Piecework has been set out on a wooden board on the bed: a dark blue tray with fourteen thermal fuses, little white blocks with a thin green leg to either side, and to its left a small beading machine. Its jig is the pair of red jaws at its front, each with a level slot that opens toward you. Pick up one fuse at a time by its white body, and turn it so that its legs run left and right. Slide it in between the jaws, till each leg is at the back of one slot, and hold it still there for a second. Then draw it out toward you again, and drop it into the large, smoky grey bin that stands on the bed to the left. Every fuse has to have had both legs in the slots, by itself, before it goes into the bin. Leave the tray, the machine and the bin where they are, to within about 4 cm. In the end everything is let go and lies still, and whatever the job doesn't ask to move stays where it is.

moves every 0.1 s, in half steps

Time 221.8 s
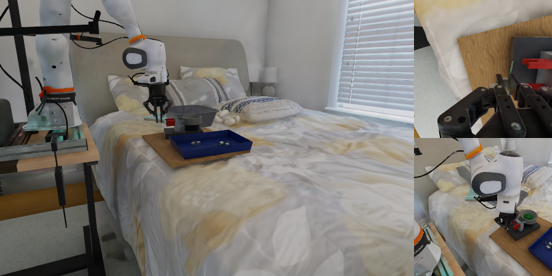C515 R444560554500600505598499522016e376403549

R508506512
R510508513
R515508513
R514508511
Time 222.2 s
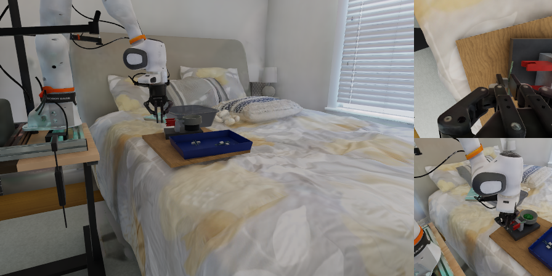C515 R445560555500600506598499521016e376403550

R512508508
R511508506
R509506505
R509504505
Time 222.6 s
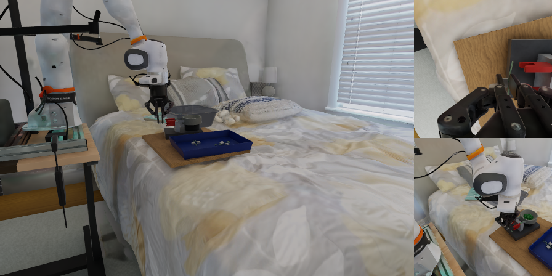C515 R445561556500600505598499521016e377404550

R506504504
R506504504
R505504502
R504502500
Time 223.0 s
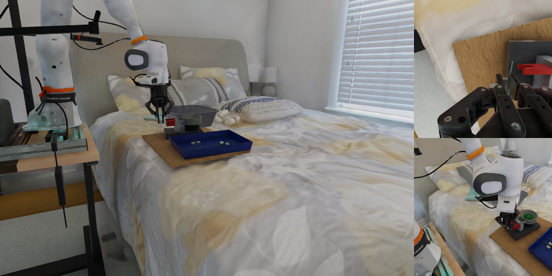C515 R446561557501600506598498521016e378404551

R503502497
R503500497
R502500495
R501498497
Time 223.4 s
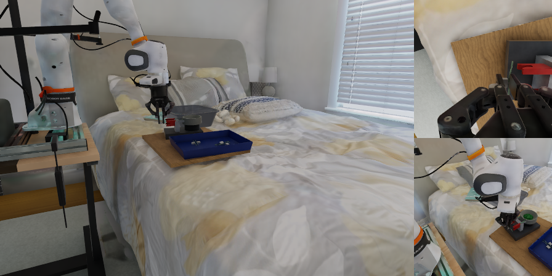C515 R446561556501600506598498522016e378404551

hold
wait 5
R504498500498498501490
R510498502496496500490
R514498502496496500490
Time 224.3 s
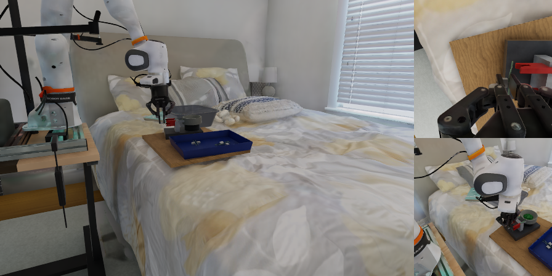C515 R447561557502600506597497522016e378404551

R512500503496496500490
R507502501
R503504501
R500506500
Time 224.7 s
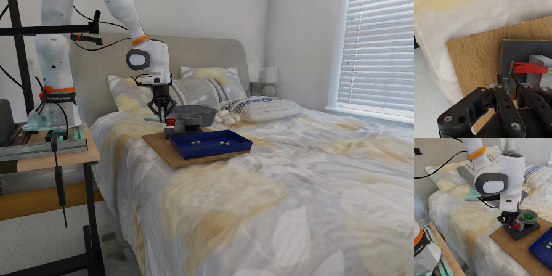C515 R449560557502600506597496523016e379404551

R500504500
R499504498
hold
R504500498
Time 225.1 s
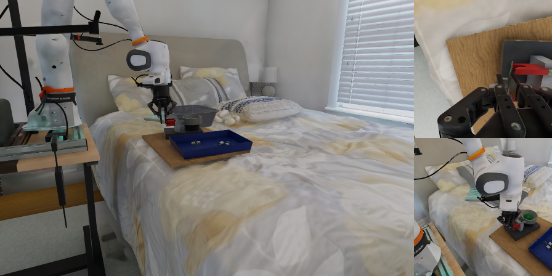C515 R449561557502600504597497524016e379405551

R509500500
R514498502
R515498504
R517500503
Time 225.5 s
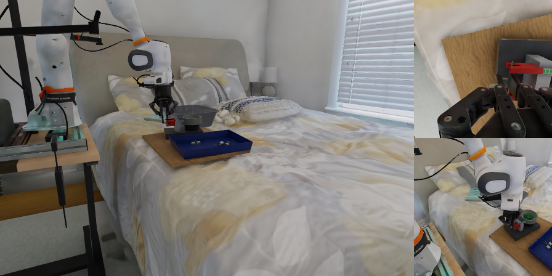C515 R451561557502600504597497524016e380405552

R515500504
R512500503
R510500502
R505500502
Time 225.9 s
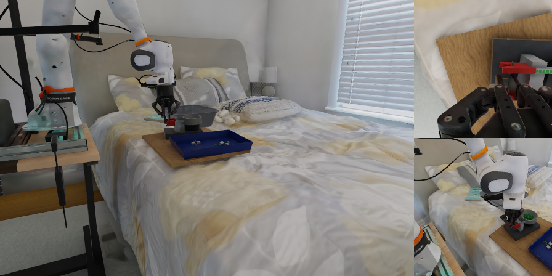C515 R453561558502600504597497524016e381406552

hold
hold
hold
hold
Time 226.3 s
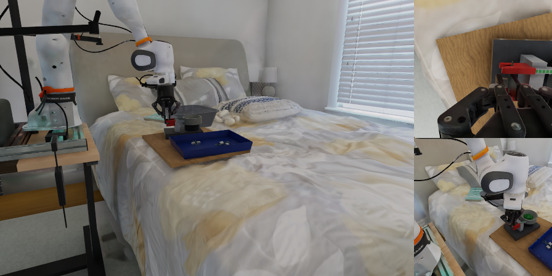C515 R453561558502600504597498524016e381406553

hold
hold
hold
hold
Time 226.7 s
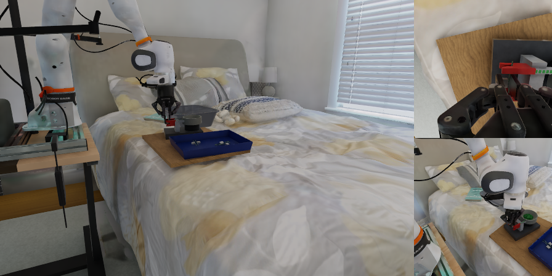C515 R453561558501600504597498524016e381406553

hold
hold
hold
hold
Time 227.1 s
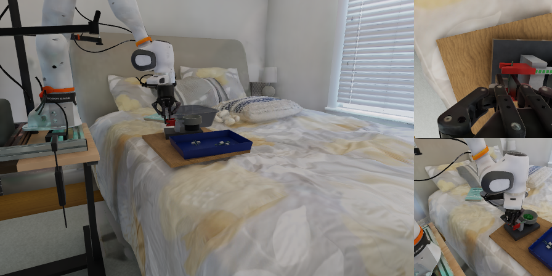C515 R453561558501600504597498524016e381406553

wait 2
R488500497
R476500495
R457502491
R437502486
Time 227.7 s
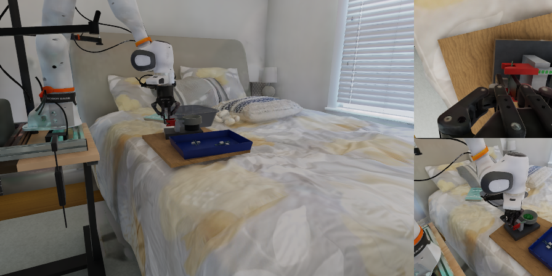C515 R452561557501600504597498524016e381406552

R416494483
R397490480
R406462490
R424432501
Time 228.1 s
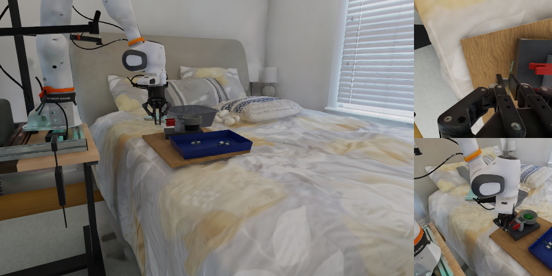C515 R442561555499600503597500523016e376403550

R454412525502492495490
R470406546503486497490
R491428568504482498490
R507452580502480499490
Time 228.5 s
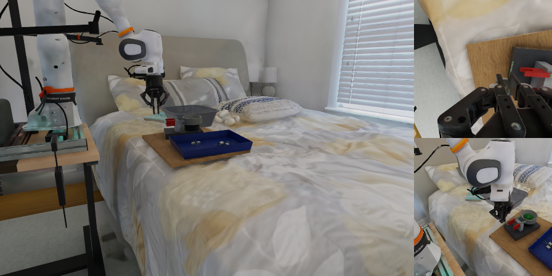C515 R441550561501600503596498529016e365398546

R516476585502478499490
R528492588498478501490
R534500590498476501490
R539508588496478502490
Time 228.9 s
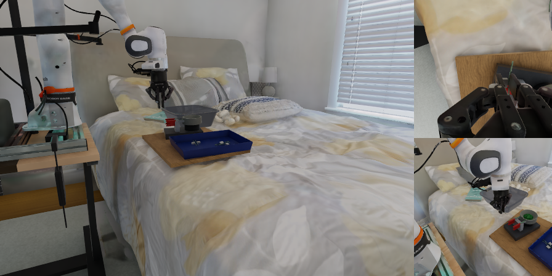C515 R445546573502600503592497540016e365399548

R542512589497478503490
R544514590497476503490
R544514588497476503490
R544514590499476503490
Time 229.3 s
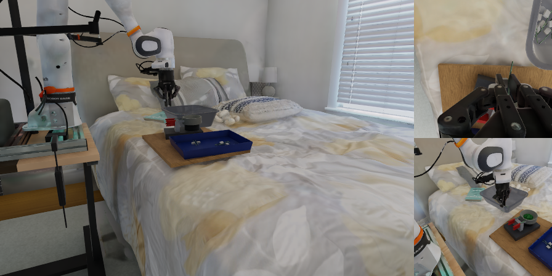C515 R451545586502600502587497549016e370401554

R543514592499474503490
R543514591500474504490
R543516591500474504490
R543518592500474504490
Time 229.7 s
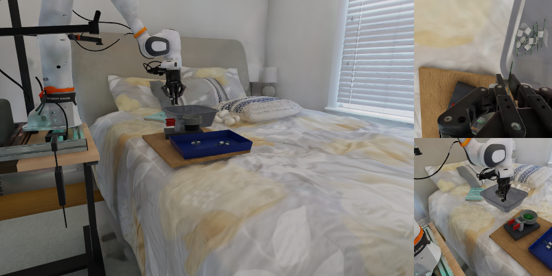C515 R458545598502600501581498558016e375405560

R543520592500474504490
R541526591500476504490
R541530591498476505490
R539534588498476505514
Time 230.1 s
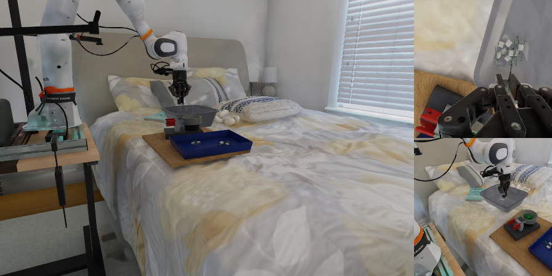C515 R465546611501600500575499566016e381409566

R539534583499478503513
R532526547502480504513
R524516509502480504500
R522502471504478505500
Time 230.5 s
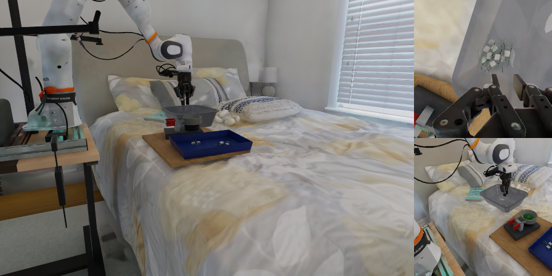C515 R470548617501600500569499572029e385414570

R523492444506476504500
R526490425509472505500
R522490418511470504500
R517490420513470505500
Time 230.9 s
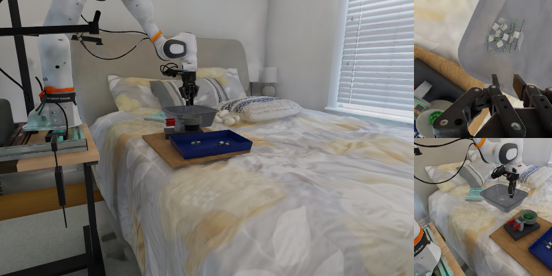C515 R477547605501600501560499580029e388414566

R511494423513470505500
R508496424515470504500
R503498429515470504500
R504500426514470502500
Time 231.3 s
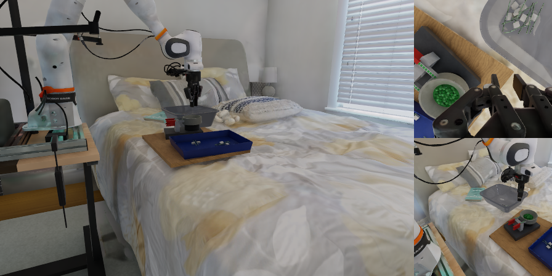C515 R483547591500600505549496587029e390413560

R506500425514470502500
R505500428514470502500
R508500429514470502500
R512498429516470502500
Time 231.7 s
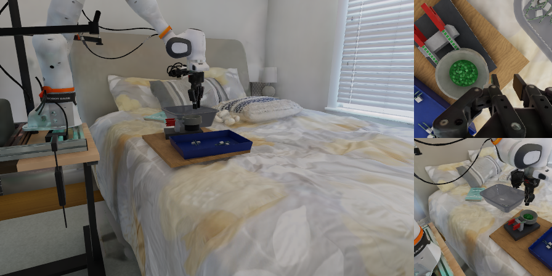C515 R486547578499600508537493593029e392413554

R516498432515470500500
R520500432515470500495
R524502432515470500495
R526504436515472500500
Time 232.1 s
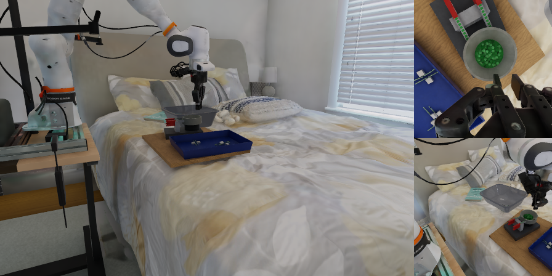C515 R490546564498599512524489596024e394414548

R530510434517472499500
R533514433516470497500
R535516436516470497500
R537522435516470497500
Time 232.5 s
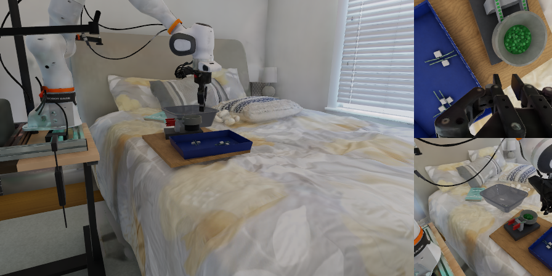C515 R494546550497599515511485598024e396416542

R537526435518470496500
R538530437518472496500
R540536436517472494500
R540540436517472494500
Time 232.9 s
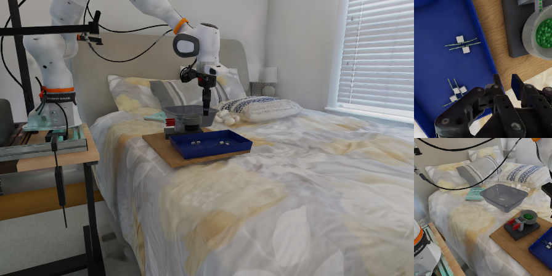C515 R498548537496598519498481598024e400420536

R539544441517472494500
R539548441517472494500
R541550440518472492500
R542550442518472492500
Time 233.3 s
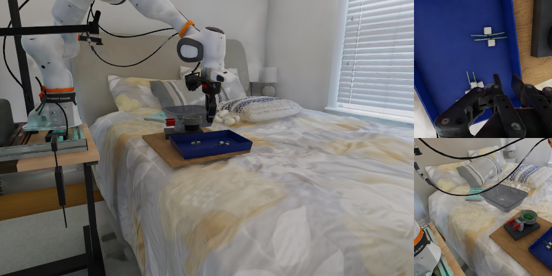C515 R502553525495597522484477596024e405426529

R544550447518474492500
R543548459516476493500
R542544472516480493500
R542542492515484493500
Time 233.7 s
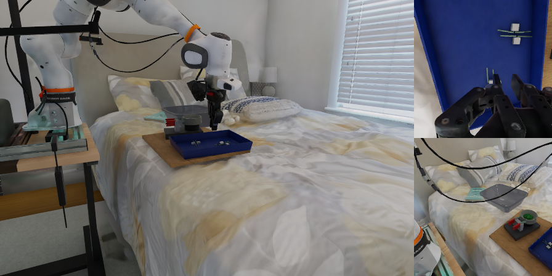C515 R506559516494596526474474593024e409434524

R540538506513488494500
R535536515511492495500
R531532517511492495500
R527528516509494496500
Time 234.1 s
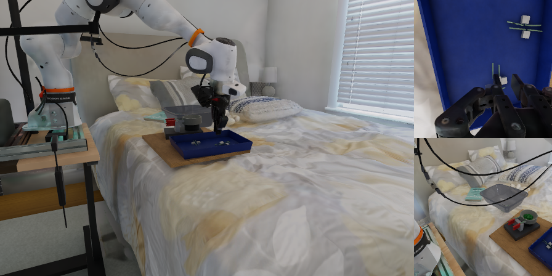C515 R510562516494596527471472591024e412440522

R524526514509494496500
R518520512509496496500
R514516511509496496500
R509512511507496497500
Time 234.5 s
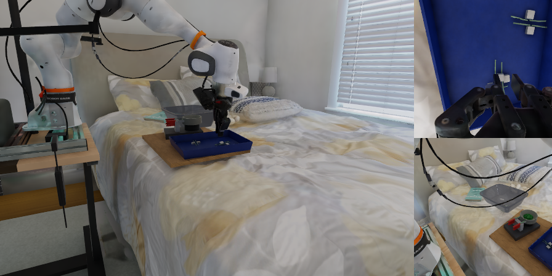C515 R512564516494596528470472591024e414442522

R507510510507496497500
R508514512507496497500
R509518511507498497500
R509520511507498497500
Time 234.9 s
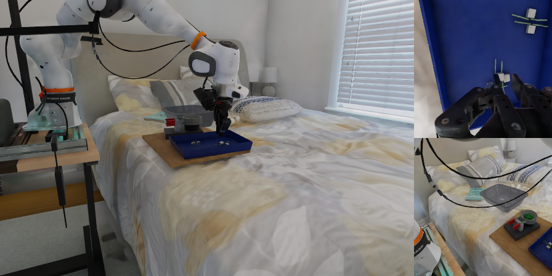C515 R512565517494596528469471591024e414443522

R510518509507498497500
R510512509507500497500
R508508508505500498500
R506506508505500498500
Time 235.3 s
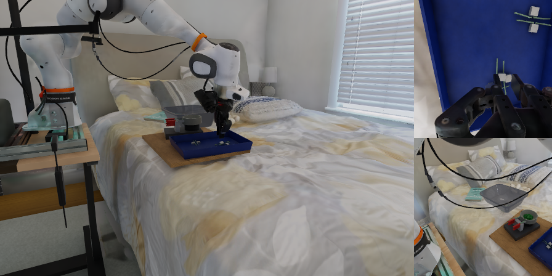C515 R513566517494596528469471590024e415444521

R506506508505500498500
R504506509505500498500
R503506507505500498500
R502504505
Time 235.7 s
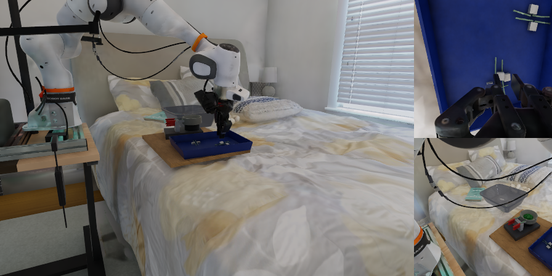C515 R513567518494595530468470590024e415445521

hold
hold
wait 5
R504506498498500501500
R505510502496498502500
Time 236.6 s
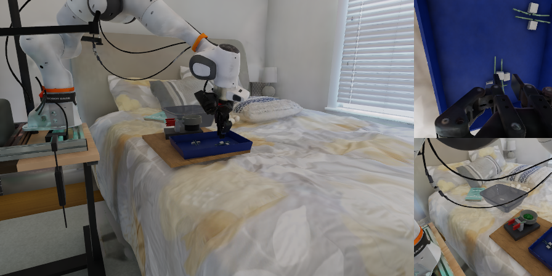C515 R513567518495595531468469590024e415445521

R505510502
R504508500
R503506501
hold
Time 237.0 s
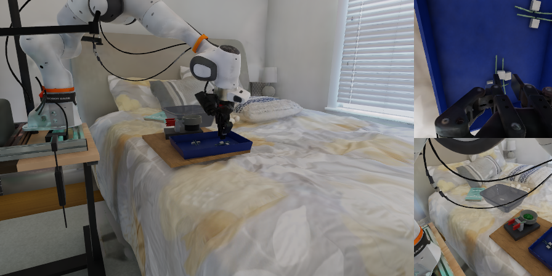C515 R514568518495595531468469590024e415446521

hold
hold
R498512501
R496520502
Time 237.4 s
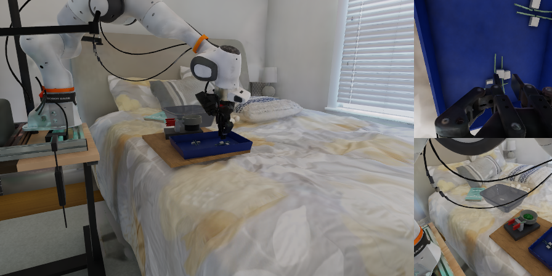C515 R514568519495595531468469589024e415447521

R497520499
R497522497
R498522496
R500522496
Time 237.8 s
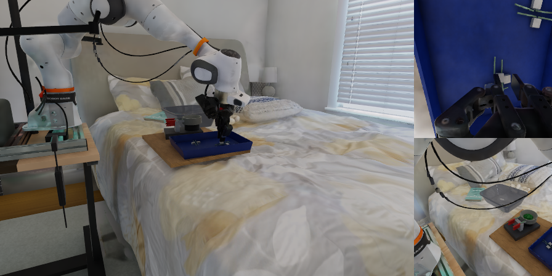C515 R514571520493595532468468589024e416448521

R502518495
R502518495495500498500
R502518495495500498500
R500518496
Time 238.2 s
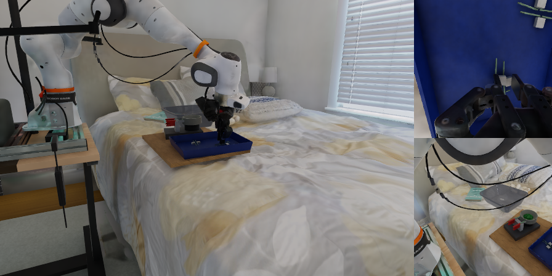C515 R514573521493595531468468589024e417450522

R500512496
R499508494
R499508494
R499508494
R499508494
R499508494
R499508494
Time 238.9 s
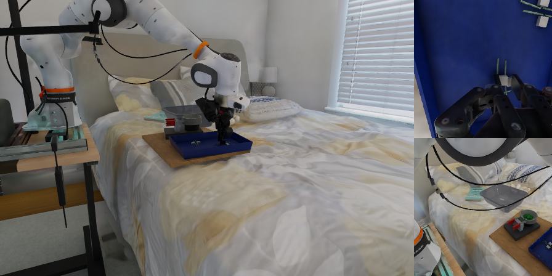C515 R514574521494595531467469589024e417450522

R498506495
R497504497
R497502497
R497502497
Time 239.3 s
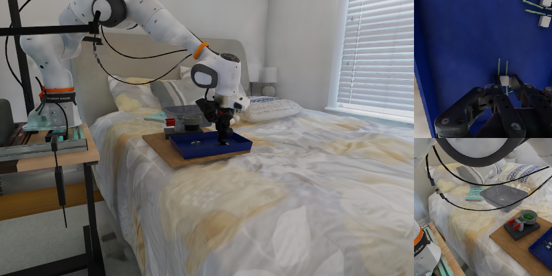C515 R514574520494595530467470589024e417450522

R497502497498502501477
R497500497498502501477
R497500497498502501480
R495500498498502501485
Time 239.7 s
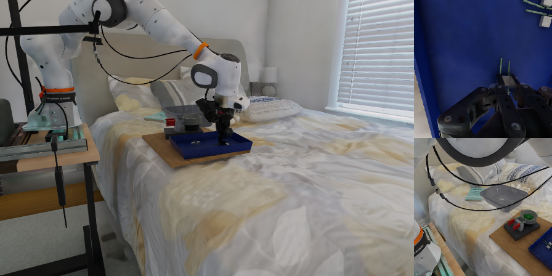C515 R514575520494595530467470590015e417450522

R495500498498502501486
R495500498498502501486
R495500498
R495500498
R495500498
R495500498
R487488499
R478476499
R478456499
R478436499
R470412502497490499490
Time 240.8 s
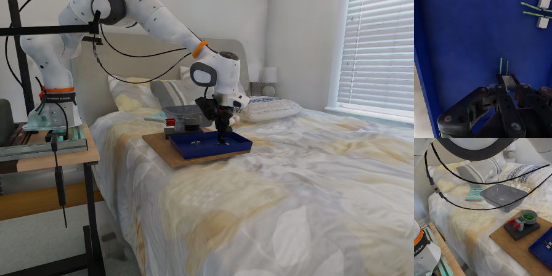C515 R514572520495596529467471590015e416447522

R461398506496478495490
R432410515496466491490
R408428524496458491490
R388450528495454489490
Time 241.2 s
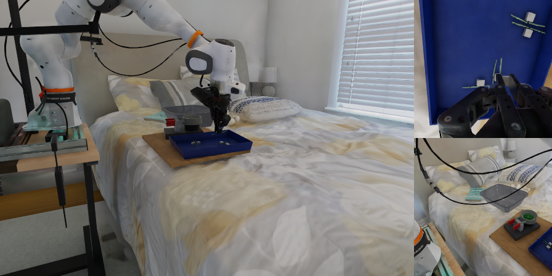C515 R509562521496597525452476584015e411437524

R379466532494452487490
R374472532494450487490
R372472533494450487490
R372470531494448487490
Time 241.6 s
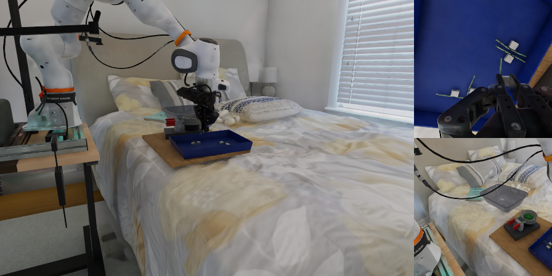C515 R495562524496598520432483571015e404426526

R375468529494448487490
R376466527492450488490
R378466526492450488490
R378466526493450490490
